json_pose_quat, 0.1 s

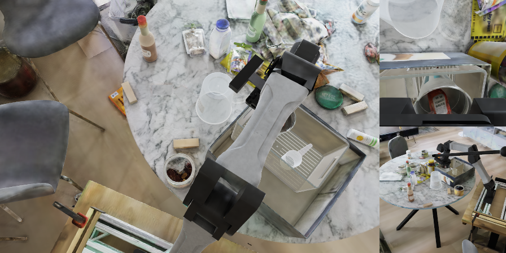R 468 -124 127, 21 -1 -98, 92 -33 20, 27. Camera 143 -5 749, 32 14 -94, 39 -92 0
{"arm": {"position": [0.468, -0.124, 0.127], "rotation": [0.066, 0.812, 0.575, 0.080], "gripper": 0.027}}

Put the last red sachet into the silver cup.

{"arm": {"position": [0.476, -0.123, 0.103], "rotation": [0.059, 0.813, 0.575, 0.078], "gripper": 0.023}}
